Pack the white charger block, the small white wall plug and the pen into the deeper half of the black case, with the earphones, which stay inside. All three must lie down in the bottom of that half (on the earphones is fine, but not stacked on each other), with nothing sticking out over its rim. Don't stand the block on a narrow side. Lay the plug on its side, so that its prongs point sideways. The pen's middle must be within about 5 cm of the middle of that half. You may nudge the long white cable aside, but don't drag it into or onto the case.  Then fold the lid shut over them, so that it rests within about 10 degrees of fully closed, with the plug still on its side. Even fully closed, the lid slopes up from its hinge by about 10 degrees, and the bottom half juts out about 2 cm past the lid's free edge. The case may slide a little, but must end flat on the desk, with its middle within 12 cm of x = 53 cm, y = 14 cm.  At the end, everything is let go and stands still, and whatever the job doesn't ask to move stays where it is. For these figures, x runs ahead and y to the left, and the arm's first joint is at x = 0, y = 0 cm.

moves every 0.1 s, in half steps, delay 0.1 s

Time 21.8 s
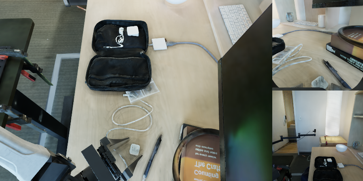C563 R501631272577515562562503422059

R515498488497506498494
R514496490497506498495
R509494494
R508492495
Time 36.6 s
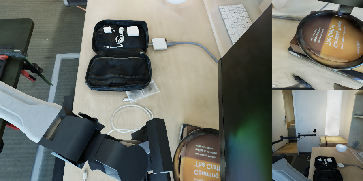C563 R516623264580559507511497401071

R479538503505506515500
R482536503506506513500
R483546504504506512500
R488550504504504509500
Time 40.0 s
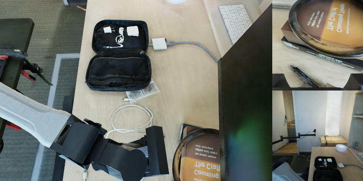C563 R515633264578563506508499400031

R484508511501490503500
R472508518502480504500
R463508526502468504500
R456508529503460507500
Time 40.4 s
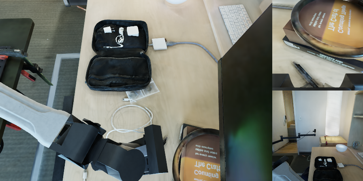C563 R514633264579561509513498401032

R452510531505456508500
R455510526505462510500
R456510522507468511500
R461510518506478513500
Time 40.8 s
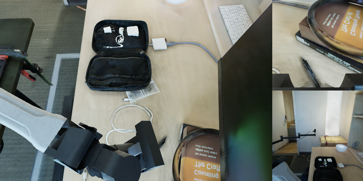C563 R512633267577561521529496405031

R467512512507486511500
R473512509505490510500
R475512506505494510500
R476512504505496510468
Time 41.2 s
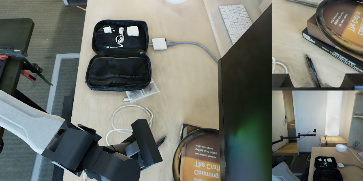C563 R510633268575562525534497406031

R479512503505496508468
R485510498503498507480
R489510498501500506493
R491510499501502506493
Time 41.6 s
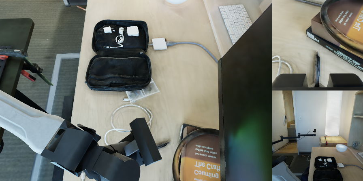C563 R509633269572563528537500407007

R495510497501502503493
R495490497
R493472496
R490438496
R490406494
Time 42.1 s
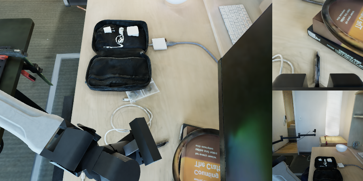C563 R508633270571564529537501407007

R482368487
R481328481497502493493
R487302471493504484493
R504280460488502474493
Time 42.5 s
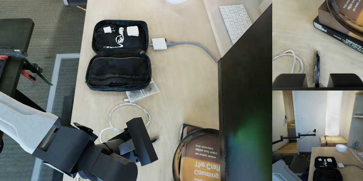C563 R498631272561572534535513407007

R524282458484500464493
R532298463481498462493
R540330470481498462493
R540352478483498463493
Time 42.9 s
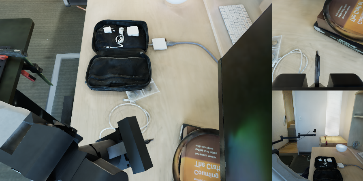C563 R495619269560573533534514407007

R545362476484498462493
R551362475480498460493
R552362473480498460493
R554362474481498458493
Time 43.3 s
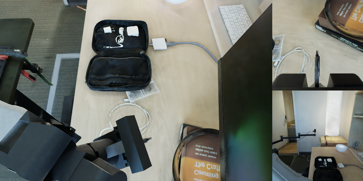C563 R494619270559573533534515407007

R552366473480498460493
R549378474481498462493
R545404476483498466493
R537438478488500474493
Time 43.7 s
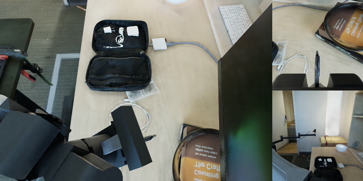C563 R498605268567568531536507407007

R527472484492500483493
R515500488495500492493
R506514494
R503516499
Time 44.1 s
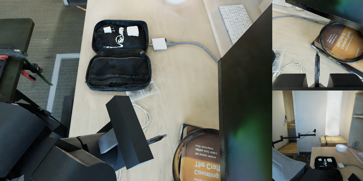C563 R501600266572563528536500407007

R499518502
R499518502
R498518503
R496518502
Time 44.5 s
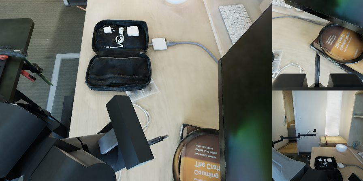C563 R501599266573563528536499407007

R496518502
R496518502
R496518502
R495516511
R495512520502502504493
R489504545502506504493
R487476563500510500493
R495426591495514492493
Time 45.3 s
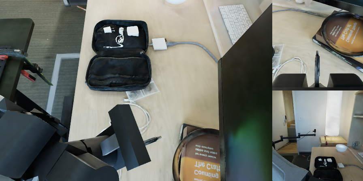C563 R495612270566569530535508407007

R516382607489518479493
R522366627488522474493
R516378637490526475493
R506404642494530480493
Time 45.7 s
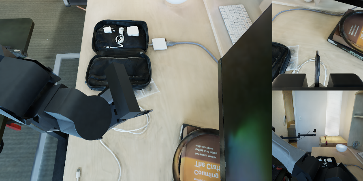C563 R494602291569568525532503405007

R497430644497532486493
R491452643499534490493
R487462642499534490493
R483470640500534488493
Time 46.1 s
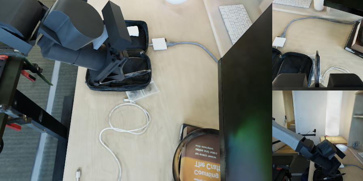C563 R492598318571567519525501403007

R483474640501534487493
R484480639502534485493
R485486637502532485493
R484492636504532486493
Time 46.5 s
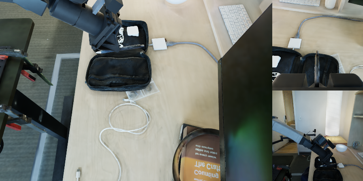C563 R487602344573568512518498402007

R484496636504532486493
R486524621505530489493
R487554608504528493493
R495590565502526497493
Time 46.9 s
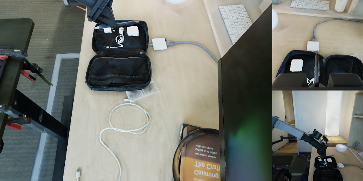C563 R483603368577563508512498401007

R503606530502524497493
R508600505503520495493
R510596495504516493493
R508582495504512493493
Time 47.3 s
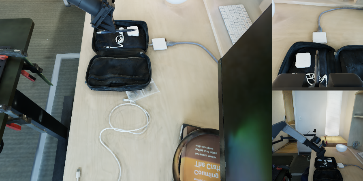C563 R483620372576565503507497400007

R506568499504510493493
R504540498506508494493
R506516499506508494493
R504504500506508494493
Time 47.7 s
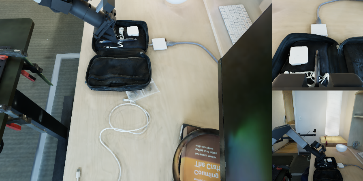C563 R483628372577564503506497400007

R501506498505508496493
R499508497504508498493
R496510495503506499493
R494512494500506500518
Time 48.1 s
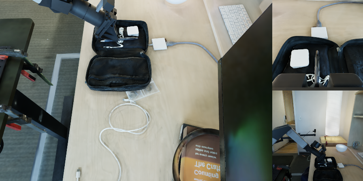C563 R484628372578562503504499400007

R493512496499504502518
R497508498499502502517
R498506499
R498504499
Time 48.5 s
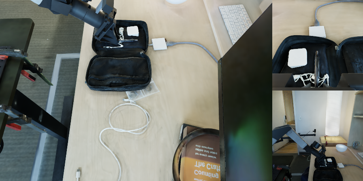C563 R483629372578562501502499400025

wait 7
R500478500
R500454500
R498410492
R498366485500500500500
R502342444501502494506
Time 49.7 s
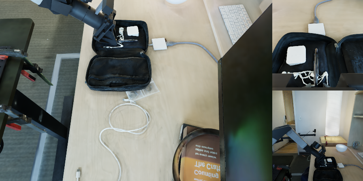C563 R481629370575566500502497400025

R511332406505504484506
R511362365504506482510
R497414342500504488506
R490462345498500492507
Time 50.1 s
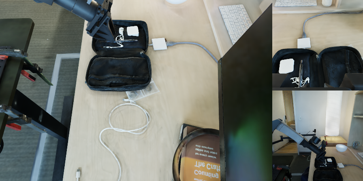C563 R483609351579561494494499400036

R492482361500494493500
R497484380500490488500
R509472395503488480500
R519458424503486476500
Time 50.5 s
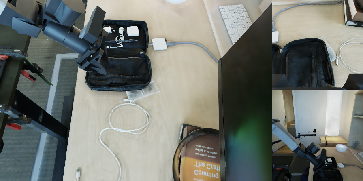C563 R477618325575565490489497401037

R524450449503486476500
R529442483500484477500
R526442504501486479500
R519446514501486484500
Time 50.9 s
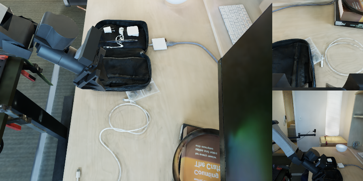C563 R479618317578562491489499401037

R515452514500488486500
R513454510498490487500
R513454510498492487500
R511456509500494488500
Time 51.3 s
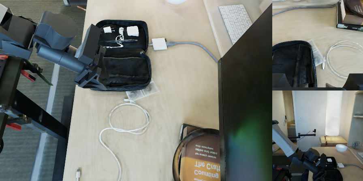C563 R479617318579561493492499400037

R510460506501494491500
R507476504500496493500
R502494504
R497508501
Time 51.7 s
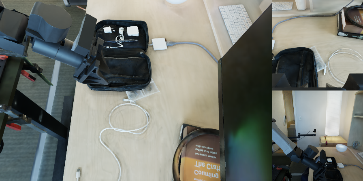C563 R481611318583556495495499400037

R496510500
R496510500
R496510500
R496510500
R497510501
R497508501
R497508501
R497508501
R507518500
R516528501
R528546501501500498500
R539560501500498496500
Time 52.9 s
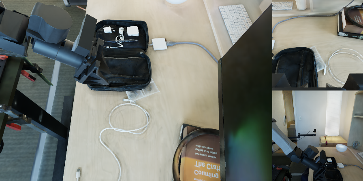C563 R481614318582557495495499400037

R547560501500498493500
R548548502500498488500
R549526500500498486500
R547514501501498484500
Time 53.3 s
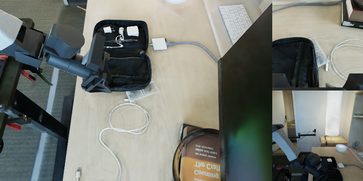C563 R482627318580559495495499400037

R542498500500498486500
R537490502500498488500
R532486501499498490500
R531488500501498491500
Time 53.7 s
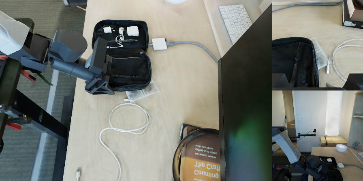C563 R484628318582557495495499400037

R526492500501498491500
R523494500500498493496
R519494500
R513498498
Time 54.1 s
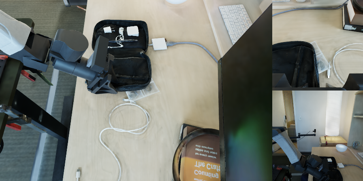C563 R487627319584555496496499400030

R506500499
hold
R498504499
R497504498
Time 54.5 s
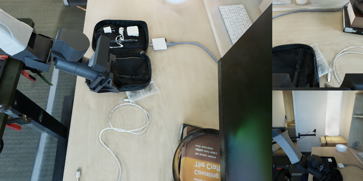C563 R488627319584554496496499400032

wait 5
R498502499502502501496
hold
hold
hold
hold
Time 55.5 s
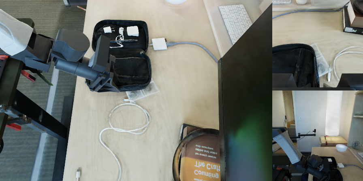C563 R488627319584554496496499400026

hold
hold
hold
hold
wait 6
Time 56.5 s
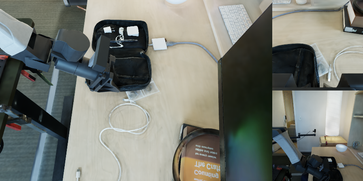C563 R488627319584554496496500400026

hold
hold
R498500499499500502473
R498500499499500502473
R500500500499500502485
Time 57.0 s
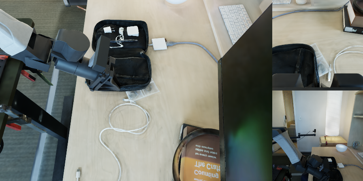C563 R488627319584554497496500400007

R500500500499498502493
R498500499499500502493
R498500499499500502493
hold
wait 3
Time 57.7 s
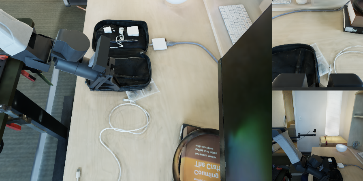C563 R488627319584554497496500400007

R498482503493500500493
R499462506488500500493
R499440513484500499493
R497418520479500499493
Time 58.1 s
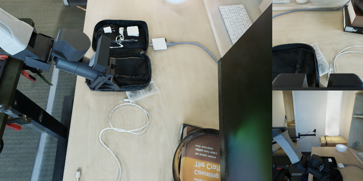C563 R487627319583556495496497400007

R500388533473500495493
R508362545469498490493
R512350564465498488493
R509348576465496488493
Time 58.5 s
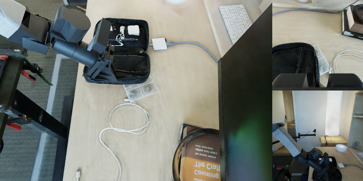C563 R487616325581557488497483401007

R504362588464498489494
R498378591464500489494
R494398593463502491494
R489412597464504494494
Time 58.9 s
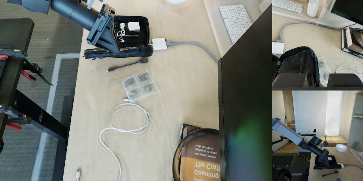C563 R489600341584551481499466406007

R489430601464504494494
R490454602463506496494
R492486596459508498494
R492506589456510499494
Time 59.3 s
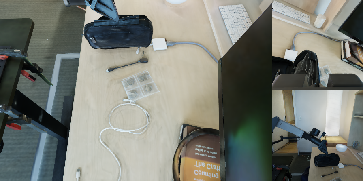C563 R488590362586545476500452412007

R488522587456510499494
R486536590458508500494
R487554581458508500494
R488568573460508501494
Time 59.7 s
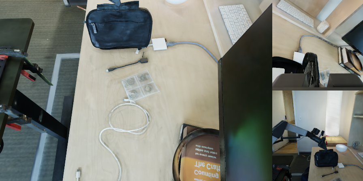C563 R488593381587538468499437423007

R488576554461508502494
R487582536461510502494
R486578519463510503494
R486570510467510503494
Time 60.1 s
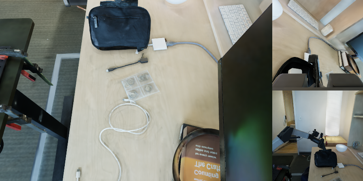C563 R487603393587532463498427432007

R489558503470508503494
R493546500473506502494
R494534499477506500494
R496530500479504499494
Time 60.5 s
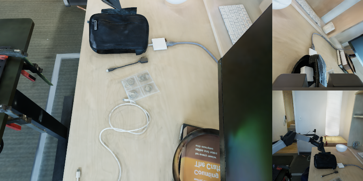C563 R487612395586528458497420440007

R494520499484504499494
R494510499489502498494
R496504500494502499494
R497500498495502497494
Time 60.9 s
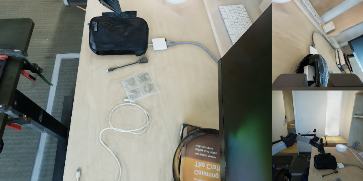C563 R487614395586527457498417444007

hold
hold
R497502501497502498519
R497504501499502497519
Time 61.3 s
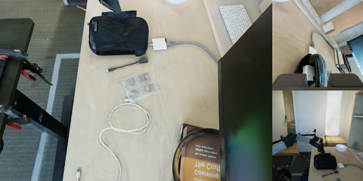C563 R487614394586526456497416446007

R499506502499502497518
R500506504
R500504507
R502498508
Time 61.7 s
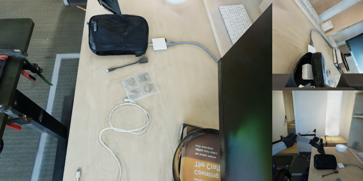C563 R486615394585525454497415447026

R503494507
R504494505
R505494503
R503496502
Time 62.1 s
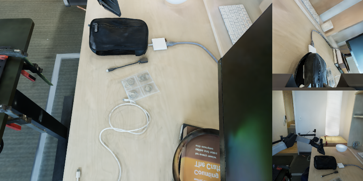C563 R486615394585525454496415447026

R503496502
hold
R497478498
R492458495
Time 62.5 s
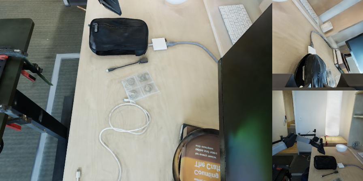C563 R486614395586525455495416446026

R483434489506496506500
R475410484511494509500
R467394482523490512500
R466384486536486513500
